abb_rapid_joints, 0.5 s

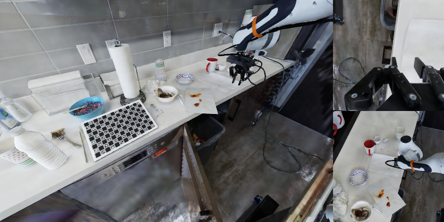R joints -7 34 -21 -93 14 125 50, 628 -282 59, 0 -1 -100, 99 12 0, 38. Camera 243 468 451, 67 -37 -65, -52 -85 -5
MoveAbsJ [-6.6,33.9,-20.9,-93.2,14.3,125.4,50.3], vmax, fine, tool0;
g_MoveTo 38.1;

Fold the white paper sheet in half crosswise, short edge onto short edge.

MoveAbsJ [-7.2,37.4,-21.0,-89.2,15.5,124.4,53.6], vmax, fine, tool0;
g_MoveTo 38.8;
